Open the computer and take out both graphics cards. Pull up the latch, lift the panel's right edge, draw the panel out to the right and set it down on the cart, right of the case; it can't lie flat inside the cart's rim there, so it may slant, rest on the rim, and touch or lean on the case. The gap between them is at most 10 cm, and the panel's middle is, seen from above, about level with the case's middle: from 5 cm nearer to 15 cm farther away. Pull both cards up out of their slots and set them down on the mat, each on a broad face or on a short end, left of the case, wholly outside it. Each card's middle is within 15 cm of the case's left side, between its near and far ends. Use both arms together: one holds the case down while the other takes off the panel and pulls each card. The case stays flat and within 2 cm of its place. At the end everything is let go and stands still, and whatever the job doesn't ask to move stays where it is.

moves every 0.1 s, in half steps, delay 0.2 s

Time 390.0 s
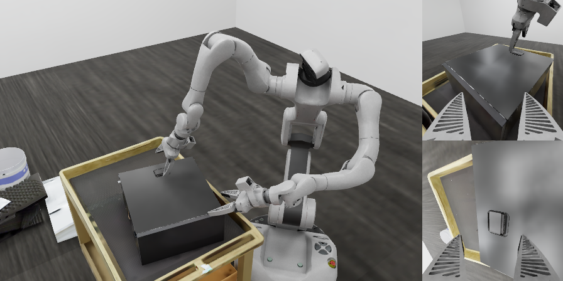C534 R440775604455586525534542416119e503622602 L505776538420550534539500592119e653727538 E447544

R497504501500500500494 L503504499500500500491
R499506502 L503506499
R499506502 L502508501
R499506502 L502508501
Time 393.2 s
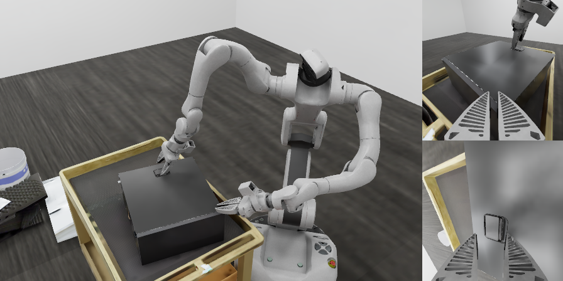C534 R439782604456586524534541416059e499627601 L508782538420550533538500592014e656729539 E447544

R500508500502498501494 L502508501
R499508502 L501506503
R498508503 L502508504
R499506502 L503508502
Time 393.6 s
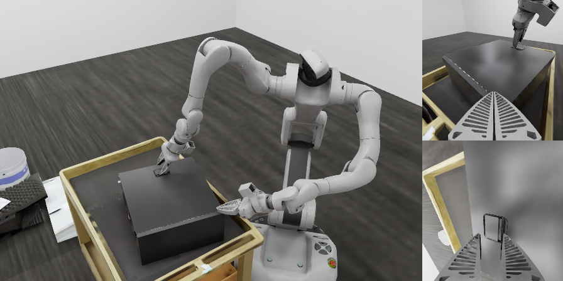C534 R439783604455586524534542416044e499628600 L508784537420550533538500593000e656729539 E447544

R497506501 L503508502
R498506499 L502508501
L502510501
L502510501
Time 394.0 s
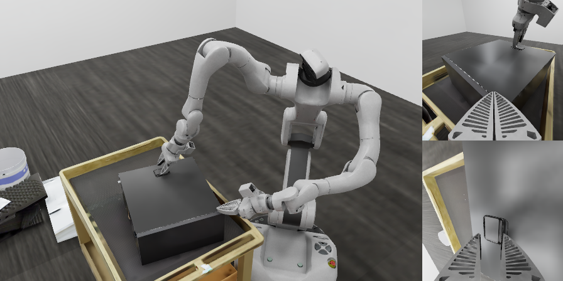C534 R439784605455586525534542416044e498629600 L508784537420550533538500592000e656730540 E447544

L502510501
L501508503
L501506503
L501508503
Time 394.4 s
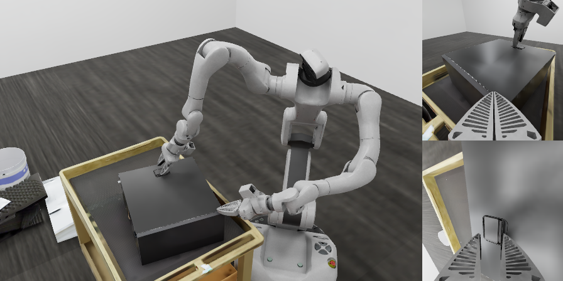C534 R439784605455586525534542416044e498629600 L509785537420550533538499592000e656730540 E447544

L501508503
L501508503
L499508502
L499508502
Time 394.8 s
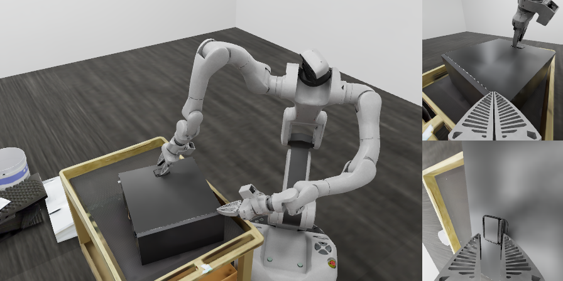C534 R439784605455586525534542416044e498629600 L509786537420550533538499592000e656730540 E447544

L502508501
L502508501
L502510501
L502510501
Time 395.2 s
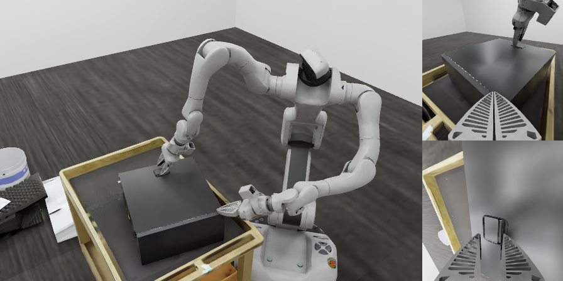C534 R439784605455586525535542416044e498629600 L508786537420550533538499592000e656730540 E447544

L500510500
L499508502
L500500500
hold
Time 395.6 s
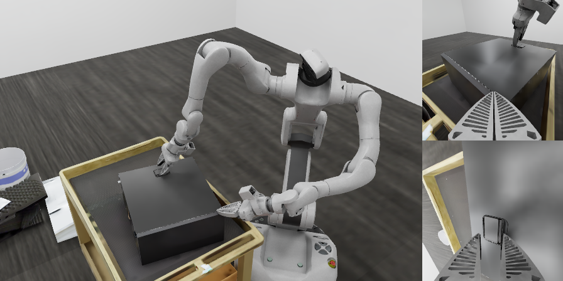C534 R439784605455586525535542416044e498629600 L508787537420550533538500592000e656730540 E447544

hold
hold
hold
R500502500 L500502500
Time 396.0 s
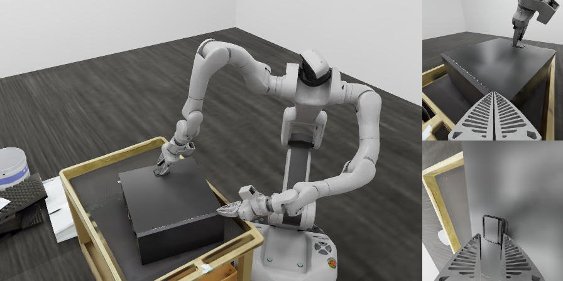C534 R439784605455586525535542416044e498629600 L508787538420550533538500592000e655730540 E447544

R500506500 L500504500
R498506499 L500506500
R497506501 L500506500
R498508503 L500506500
R499508506 L500506500
R499508506 L500506500
